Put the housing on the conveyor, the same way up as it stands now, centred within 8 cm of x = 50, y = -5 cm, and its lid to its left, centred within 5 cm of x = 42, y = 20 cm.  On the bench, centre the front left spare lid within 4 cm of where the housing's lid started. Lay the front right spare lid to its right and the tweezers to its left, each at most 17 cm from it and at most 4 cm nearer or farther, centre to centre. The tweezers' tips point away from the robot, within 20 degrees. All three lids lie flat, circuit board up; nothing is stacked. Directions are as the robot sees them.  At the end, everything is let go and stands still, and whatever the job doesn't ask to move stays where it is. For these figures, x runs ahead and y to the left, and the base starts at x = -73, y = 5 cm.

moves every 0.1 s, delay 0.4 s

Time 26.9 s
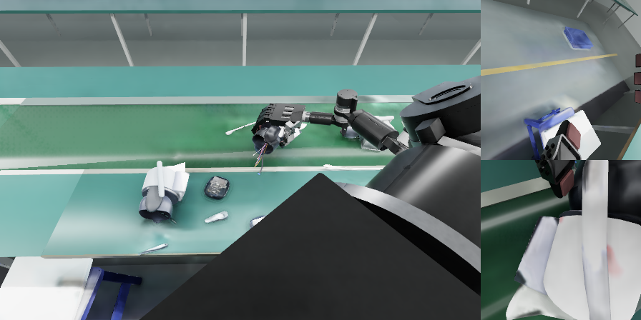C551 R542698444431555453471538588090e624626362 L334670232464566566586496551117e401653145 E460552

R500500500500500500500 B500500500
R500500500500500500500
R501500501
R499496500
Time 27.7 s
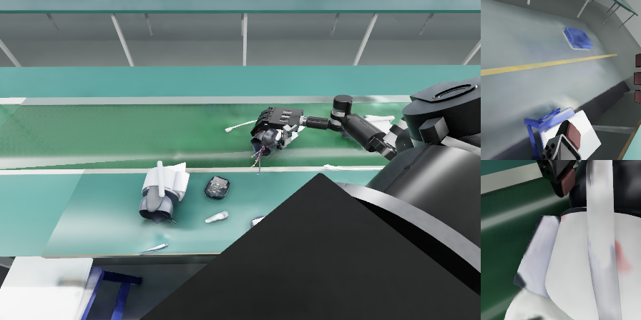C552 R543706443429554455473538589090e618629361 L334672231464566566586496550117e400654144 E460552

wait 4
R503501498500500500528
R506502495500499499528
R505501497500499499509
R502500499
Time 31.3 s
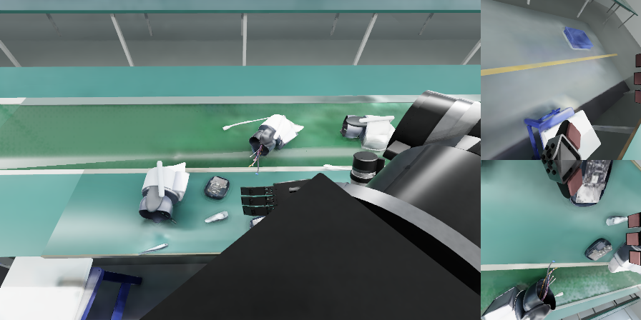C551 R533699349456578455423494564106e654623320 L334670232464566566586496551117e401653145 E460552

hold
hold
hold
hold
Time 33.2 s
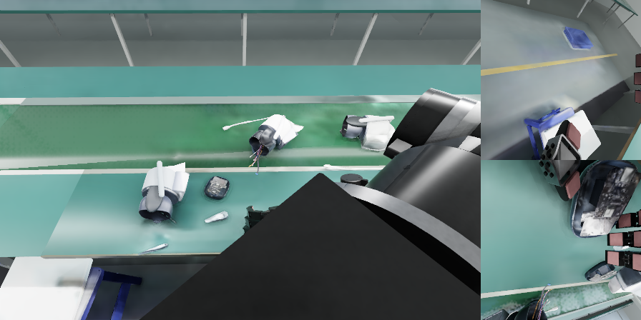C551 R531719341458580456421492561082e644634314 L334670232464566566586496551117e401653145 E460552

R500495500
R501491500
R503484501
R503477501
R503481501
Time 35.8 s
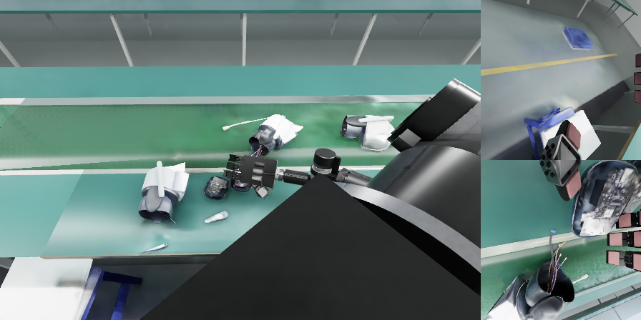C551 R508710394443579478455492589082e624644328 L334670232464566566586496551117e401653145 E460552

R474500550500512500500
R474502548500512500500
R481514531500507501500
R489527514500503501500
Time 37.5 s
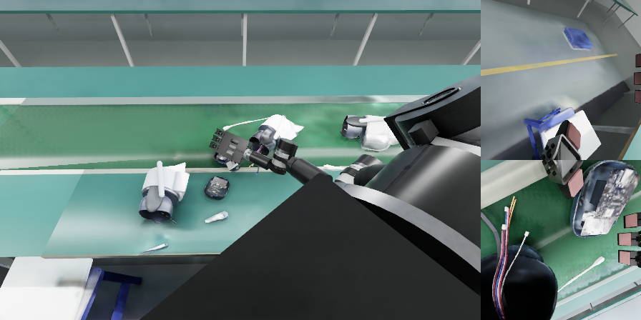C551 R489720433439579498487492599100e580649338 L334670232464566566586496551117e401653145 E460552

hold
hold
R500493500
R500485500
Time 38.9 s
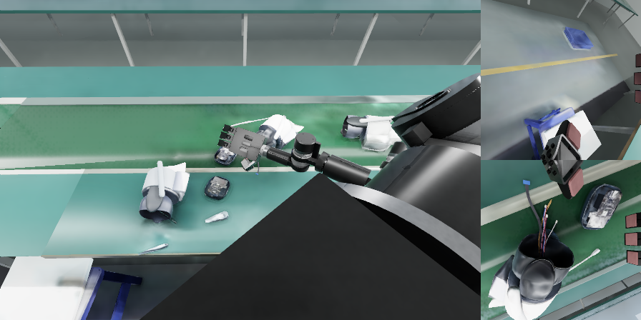C552 R506704417439579493477492597104e617644337 L334672231464566566586496550117e400654144 E460552

R552501460500493499500
R551502460499494500500
R551501459499495500500
R551501459499495499500
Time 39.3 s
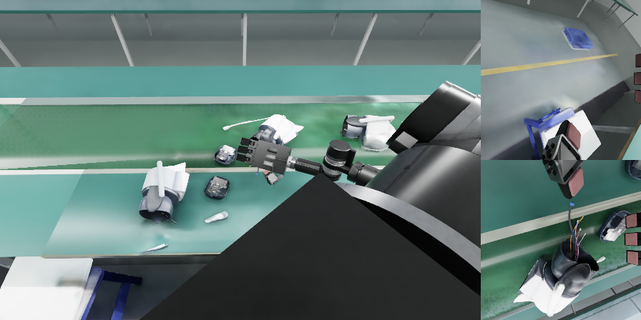C552 R527703399441579485465492593104e636639321 L334672231464566566586496550117e400654144 E460552

R551502459499496499500
R551501459500497500500
R551501458499497500500
R551502458499497499500
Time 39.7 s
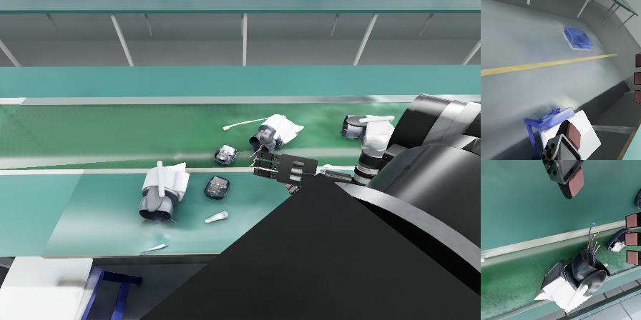C552 R548703382443579480457492590104e650629307 L334672231464566566586496550117e400654144 E460552

R550501459
R550501459499498500500
R544501464
R538501469499498499500
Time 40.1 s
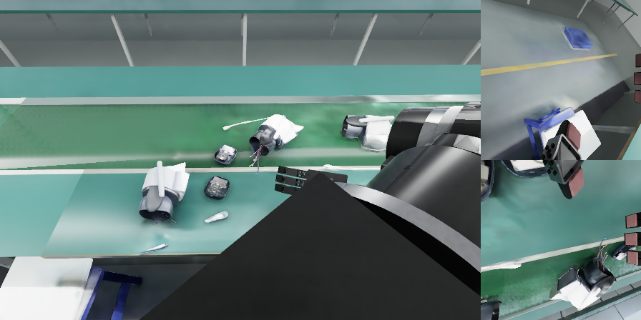C552 R569703364444580477451492587104e659616295 L334671231464566566586496550117e400654144 E460552

R527501478
R517501487
R508501494
R502501498
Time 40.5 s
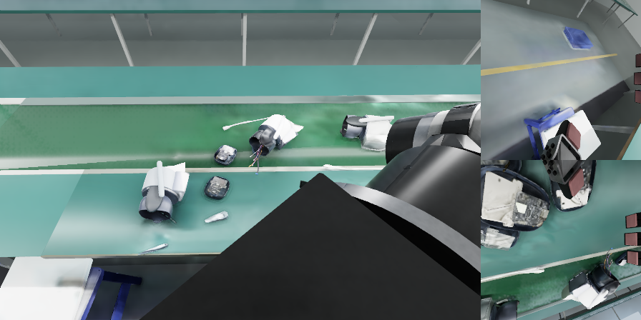C552 R588703348445580474449492585104e664607287 L334671231464566566586496550117e400654144 E460552

hold
hold
R500509500
R500517500
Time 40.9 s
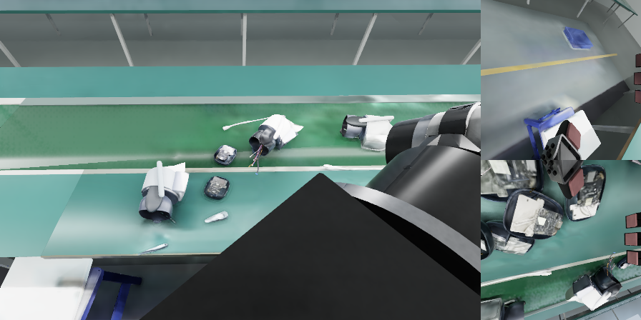C551 R594702345446580473447493585104e665603288 L334670232464566566586496551117e400653145 E460552

R499529501
R499539501
R499532502
R499522501
R497511501500500501489
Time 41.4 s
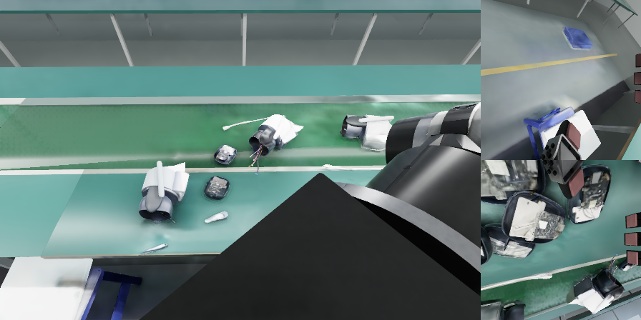C551 R594708345446580473447493585104e663607288 L334670232464566566586496551117e400653145 E460552

R495503501500500501489
R497500501500500500490
R498500500500500500488
hold
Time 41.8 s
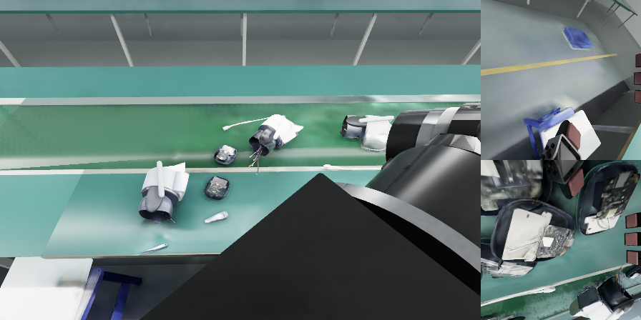C551 R594719345446580473447493585098e657617291 L334670232464566566586496551117e400653145 E460552

hold
hold
hold
hold
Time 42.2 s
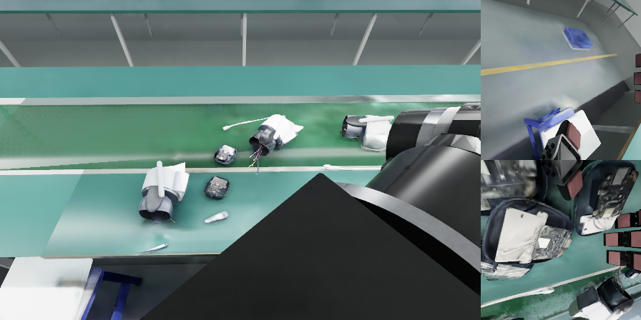C551 R593719346445579473447492585082e656618291 L334670232464566566586496551117e400653145 E460552

R495494499
R491489497
R493476496
R496464498
R499470498
R500480499
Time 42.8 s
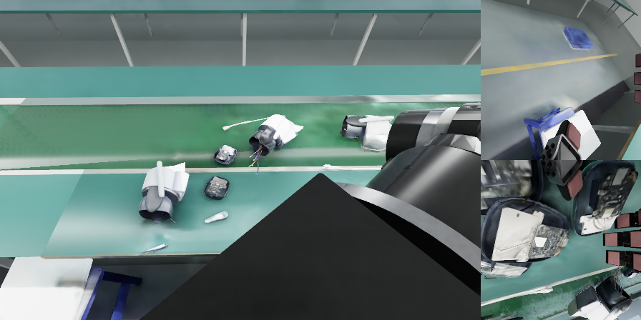C551 R592718345445579473447492585081e657617290 L334670232464566566586496551117e400653145 E460552

R500491500
R500498500
hold
hold
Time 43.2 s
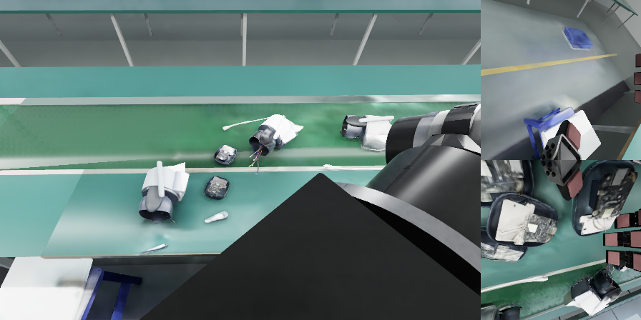C551 R589706345445579473447492585081e662607287 L334670232464566566586496551117e400653145 E460552

R496501506
R493501511500502500500
R485502523500504500500
R478504533500505500500
R473504541501507500500
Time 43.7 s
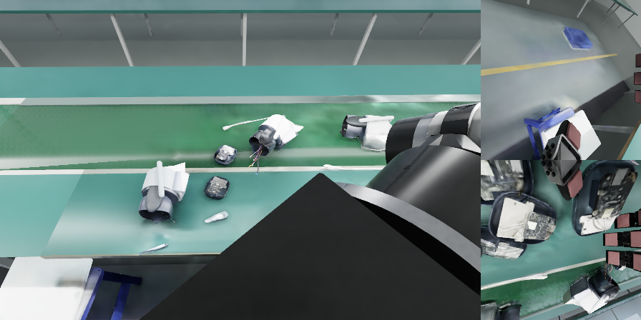C551 R589705345445579473447492585081e663606287 L334670232464566566586496551117e400653145 E460552

R470504545501508500500
R469504546501507501500
R469504547500507501500
R470506546500508500500
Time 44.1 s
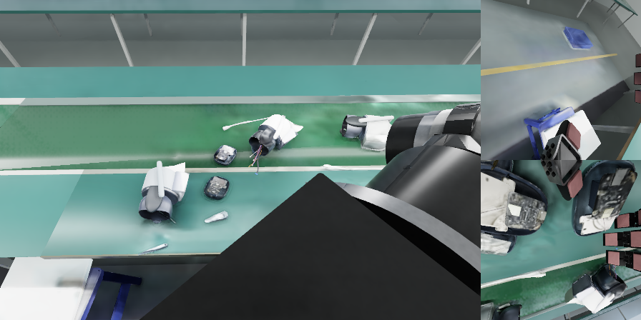C551 R582706356444580477453493588081e661611290 L334670232464566566586496551117e400653145 E460552

R470507544501507500500
R479516529501504501500
R489524515501502500500
R495522506
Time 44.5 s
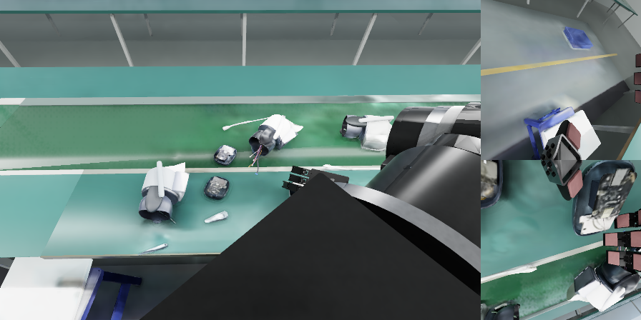C551 R570709376442580484464493593081e654622296 L334670232464566566586496551117e401653145 E460552

R498515502
R500507500
hold
hold
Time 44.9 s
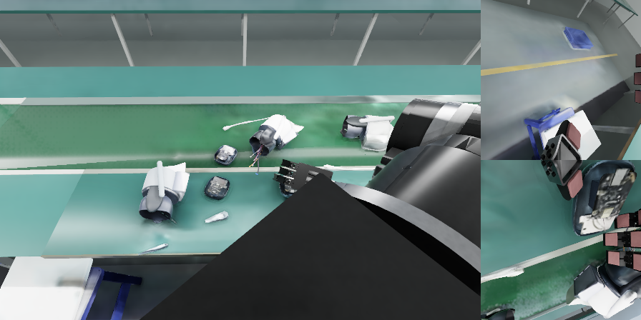C552 R564717384441580488470492595081e646632299 L334672231464566566586496550117e400654144 E460552

hold
R502501499500500501524
R505501497500500500524
R504500498499501500508
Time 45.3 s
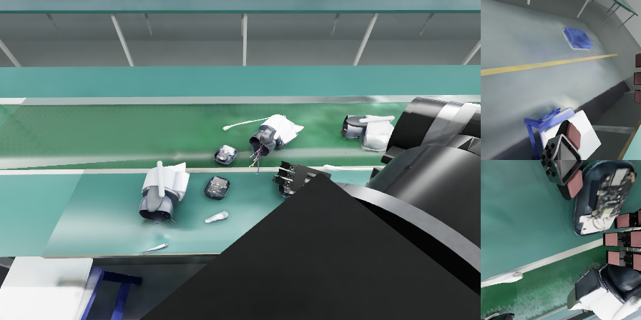C552 R564720384441580488470492595081e644634299 L334672231464566566586496550117e400654144 E460552

hold
hold
hold
hold
R500492500
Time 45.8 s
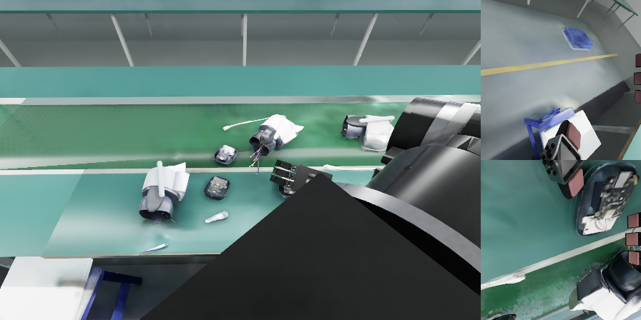C552 R565720383440579488471492595105e644634299 L334672231464566566586496550117e400654144 E460552

R500484500
R501468496499499500500
R502454491498499500500
R508469465490497503500
R512490440482495506500
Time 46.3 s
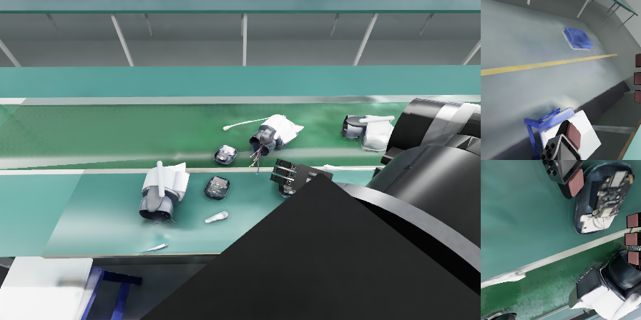C552 R565718384440579488471493595105e646632298 L334672231464566566586496550117e400654144 E460552

R515499433480495505500
R514501432480496505500
R514501432480496506500
R514501432480496506500
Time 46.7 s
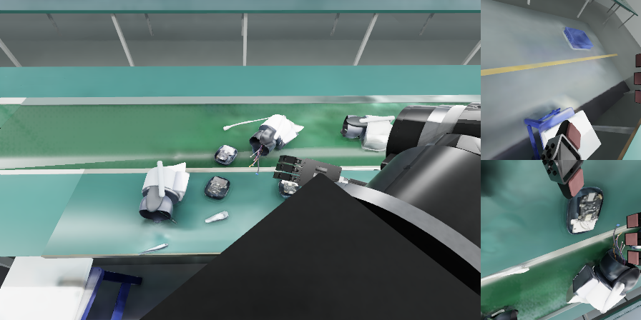C552 R566705376438576481469499595105e656622296 L334672231464566566586496550117e400654144 E460552

R514501433480495505500
R514501433480495506500
R514502433480496506500
R513502433480496506500
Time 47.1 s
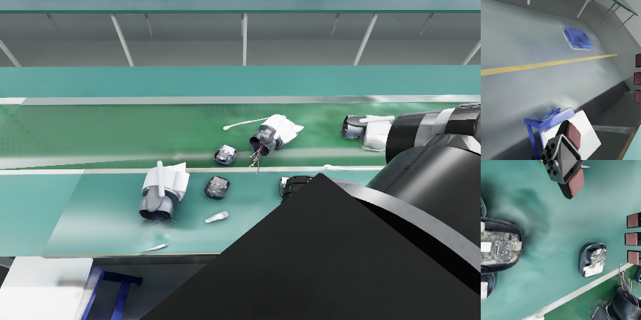C552 R571704343433557452460527588105e664610291 L334672231464566566586496550117e400654144 E460552

R512501439482496505500
R510501446484496504500
R507501463488497503500
R504501477493499502500
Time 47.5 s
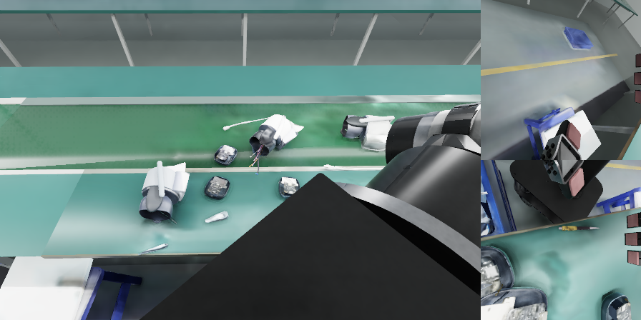C552 R577705314433533433451547573105e666605288 L334672231464566566586496550117e400654144 E460552

R502501489497500501500
R500500498
hold
hold
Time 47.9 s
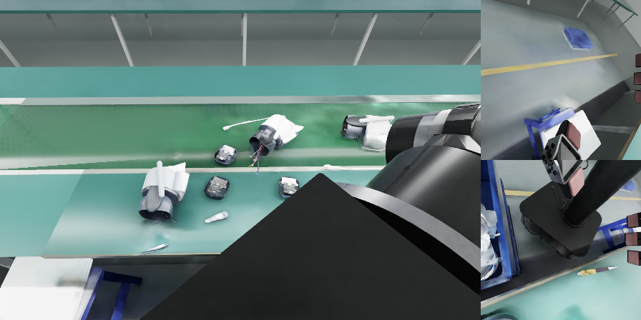C552 R580705294435514425444558559105e665606287 L334672231464566566586496550117e400654144 E460552

hold
R501509500
R502518499
R501520499
R501520500
R501517500
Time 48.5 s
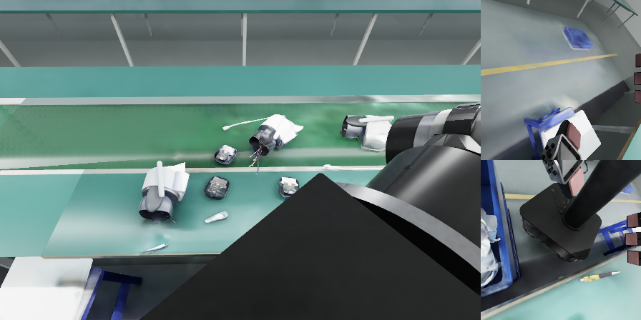C551 R580705295435513425444559558105e664607289 L334670232464566566586496551117e400653145 E460552

R501513500
R502510500
R503509500
R502505500
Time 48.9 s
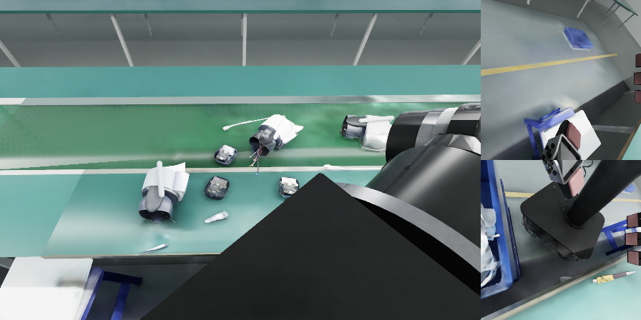C551 R581713295435513425444559558105e660613289 L334670232464566566586496551117e400653145 E460552

hold
hold
hold
R501499506
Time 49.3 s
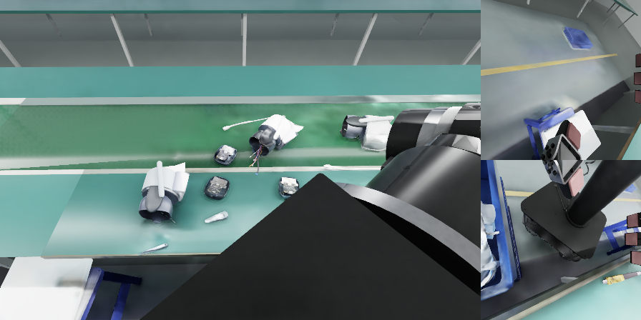C551 R582716295436512425444559558105e658617290 L334670232464566566586496551117e400653145 E460552

R502497513
R500499519500504500500
R498501523500509500500
R502501523500511500500
R507500521500512500500
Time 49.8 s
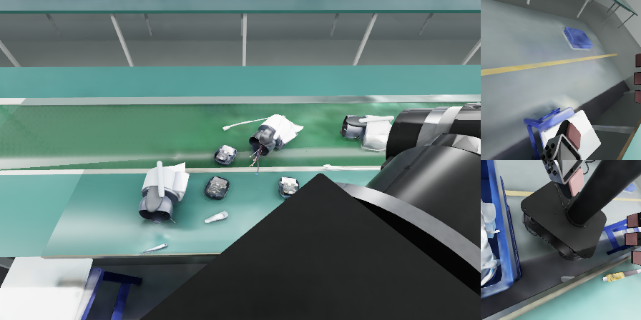C551 R583717296435512425444559558105e658617290 L334670232464566566586496551117e400653145 E460552

R514500516500513500500
R519500512500513500500
R518500505500511500500
R516500500500509500500
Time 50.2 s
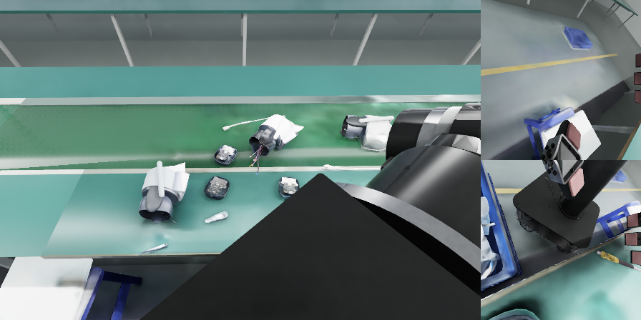C551 R583717306426513434452559565105e657617290 L334670232464566566586496551117e400653145 E460552

R509501499500505500500
R502501499
hold
hold
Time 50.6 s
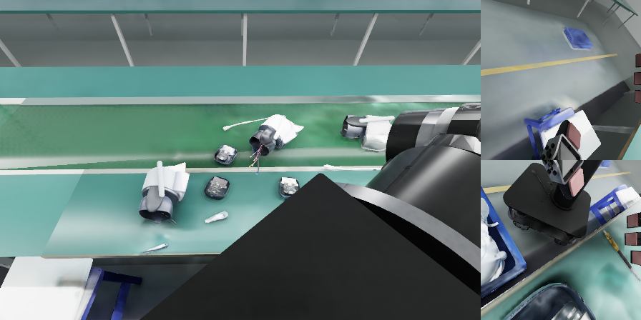C552 R591718308415513448464559573105e657618282 L334672231464566566586496550117e400654144 E460552

hold
hold
R501491500
R501483500
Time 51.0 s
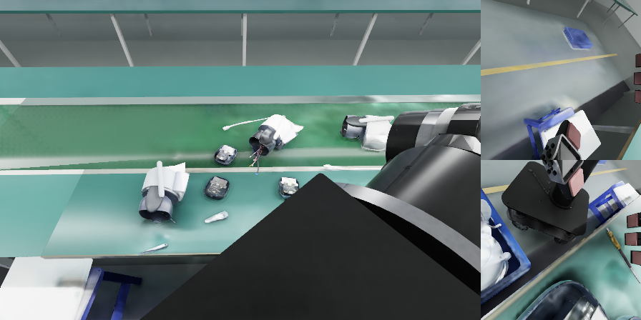C551 R592717310414513450466559574105e656616284 L334670232464566566586496551117e400653145 E460552

R505490502510498491500
R509498505520497482500
R512500505525497478500
R514503506529497475500
R514501506530497474507
R513498506530497474507
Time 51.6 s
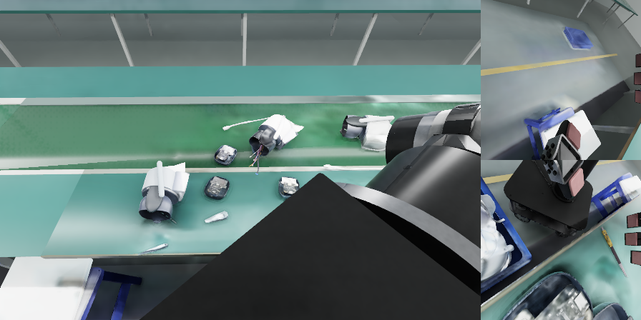C551 R593713312417527451471553580105e660608280 L334670232464566566586496551117e400653145 E460552

R513494507530497474506
R513491507530497473500
R514491506530497473500
R514492506530498474500
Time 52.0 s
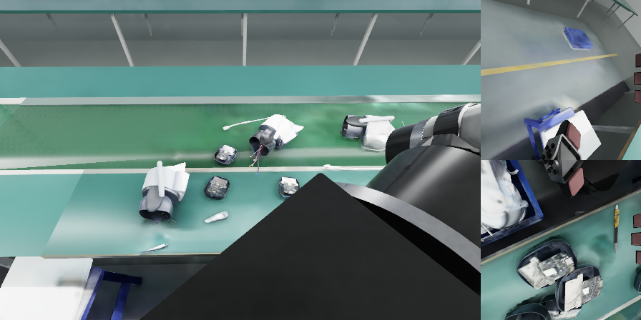C551 R599714315436570468480526595109e661597269 L334670232464566566586496551117e400653145 E460552

R513493507530498475500
R512493507530498475500
R511495506526498478500
R510497505521499481500
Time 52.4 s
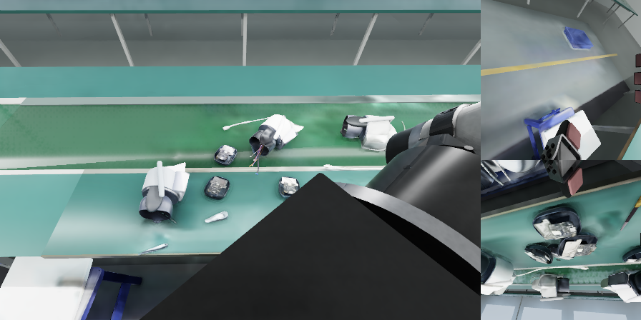C551 R606710319479597512475483595115e647595248 L334670232464566566586496551117e400653145 E460552

R507498504514499487500
R504499503509499493500
R502505502505500497500
R500512501
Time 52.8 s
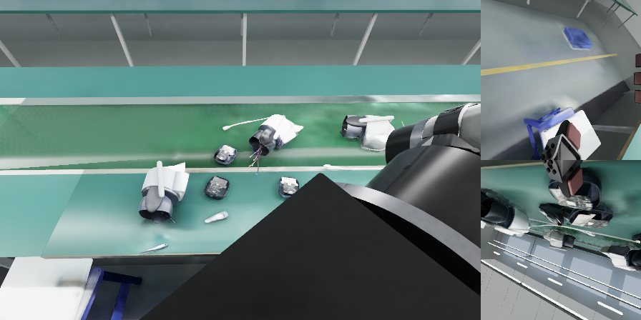C551 R611707322512584552459456580115e630605240 L334670232464566566586496551117e400653145 E460552

R500510500
R500508500
R493505502
R487503503
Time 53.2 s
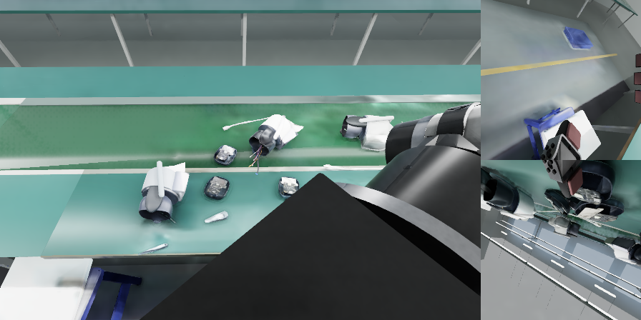C551 R613708323520576562454451574115e625612241 L334670232464566566586496551117e400653145 E460552

R480501505500498500500
R475501508500496500500
R473500509500495500500
R472500509500494500500
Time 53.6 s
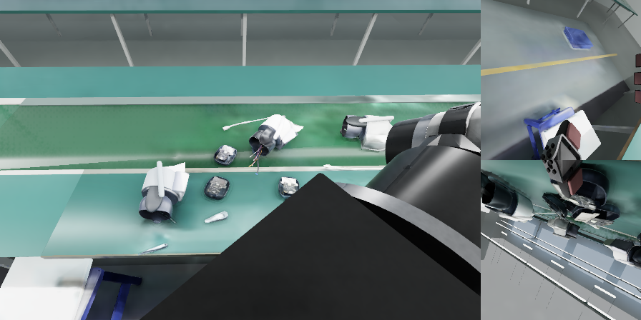C551 R611711323520576562454451574115e624615243 L334670232464566566586496551117e400653145 E460552

R470500508500495500500
R470500507500496500500
R469499506500497501500
R469499505500497501500
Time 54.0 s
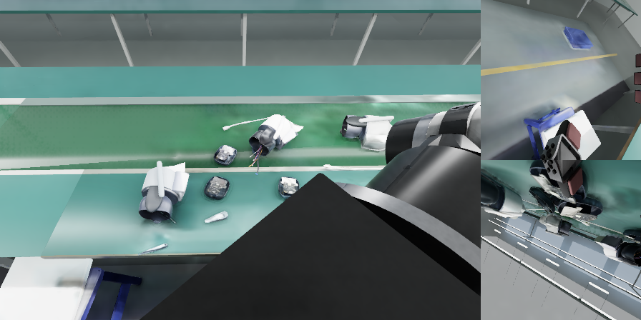C551 R601711327516576563450452572115e622615243 L334670232464566566586496551117e400653145 E460552

R469500504500497500500
R470500504500497500500
R469500503
R469500503500498500500
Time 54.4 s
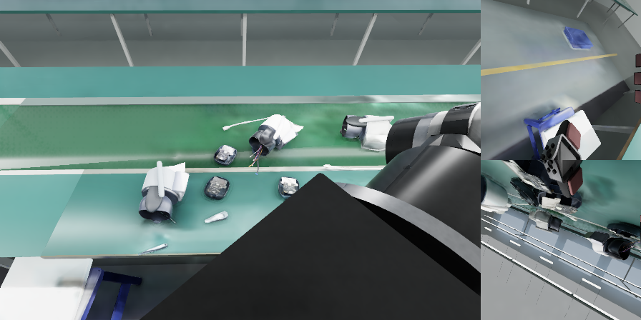C551 R588711330512576563446452569115e620617242 L334670232464566566586496551117e400653145 E460552

R469499502
R469499502500498500500
R468500501
R469500501
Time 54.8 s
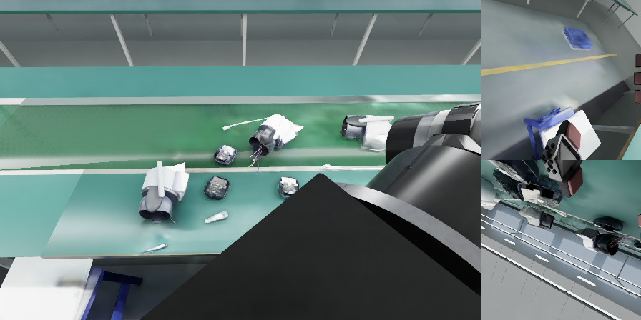C551 R575712331510576564443452567115e616619242 L334670232464566566586496551117e400653145 E460552

R469499501500499501500
R469499501
R469500500
R468500500
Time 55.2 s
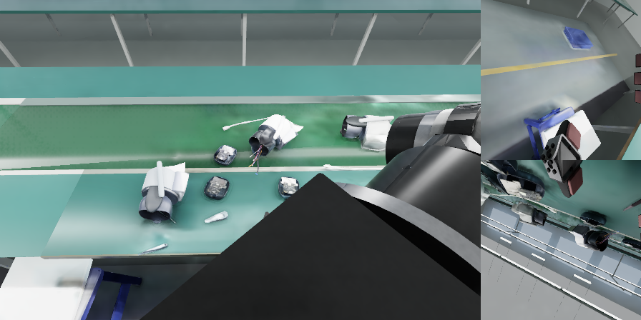C551 R562712332509576564442452566115e612621241 L334670232464566566586496551117e400653145 E460552

R468499500
R469499500
R469499499e489507503
R469500498e489507504
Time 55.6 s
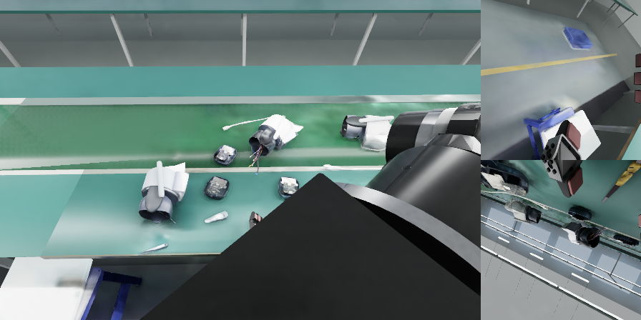C551 R549711332508576564441452565115e605623241 L334670232464566566586496551117e400653145 E460552

R474500498
R479499499
R488500500
R496500500
